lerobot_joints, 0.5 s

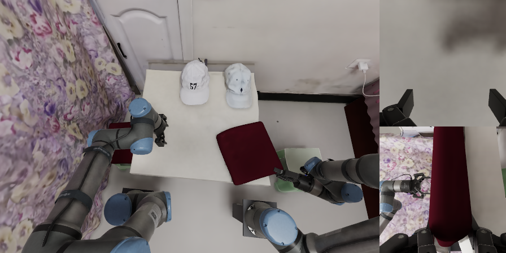R joints -134 -127 -133 -101 156 -91, 230 -376 521, 33 94 0, 0 0 -100, 39. L joints -82 -77 -135 -59 82 -85, 350 180 602, -1 -15 -99, 100 5 -2, 88. Camera 81 -3 1485, 34 7 -94, 9 -100 -4
{"right_j1.pos": -133.9, "right_j2.pos": -126.7, "right_j3.pos": -132.6, "right_j4.pos": -101.1, "right_j5.pos": 155.5, "right_j6.pos": -91.2, "right_grip.pos": 44, "left_j1.pos": -82.1, "left_j2.pos": -77.2, "left_j3.pos": -135.2, "left_j4.pos": -59.4, "left_j5.pos": 81.9, "left_j6.pos": -85.4, "left_grip.pos": 100}

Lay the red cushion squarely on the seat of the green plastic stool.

{"right_j1.pos": -134.0, "right_j2.pos": -126.2, "right_j3.pos": -132.5, "right_j4.pos": -101.6, "right_j5.pos": 155.4, "right_j6.pos": -91.2, "right_grip.pos": 0, "left_j1.pos": -82.1, "left_j2.pos": -77.2, "left_j3.pos": -135.2, "left_j4.pos": -59.4, "left_j5.pos": 81.9, "left_j6.pos": -85.4, "left_grip.pos": 100}
